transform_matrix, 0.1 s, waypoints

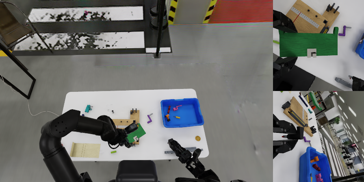R 324 -251 107, 77 60 -22, 48 -78 -41, 15. L 320 62 188, 16 -19 -97, -84 -54 -3, 67. Camera 55 -30 1339, 49 2 -87, 1 -100 -2
right matrix: 0.417 0.480 0.772 0.324 -0.209 -0.776 0.596 -0.251 0.884 -0.410 -0.223 0.107; gripper: 0.015
left matrix: 0.519 -0.840 0.159 0.320 -0.820 -0.542 -0.186 0.062 0.243 -0.033 -0.970 0.188; gripper: 0.067

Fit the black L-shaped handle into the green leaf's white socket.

right matrix: 0.279 0.671 0.687 0.320 -0.114 -0.687 0.718 -0.239 0.953 -0.279 -0.115 0.110; gripper: 0.000
left matrix: 0.515 -0.842 0.160 0.320 -0.821 -0.538 -0.190 0.061 0.246 -0.034 -0.969 0.190; gripper: 0.026
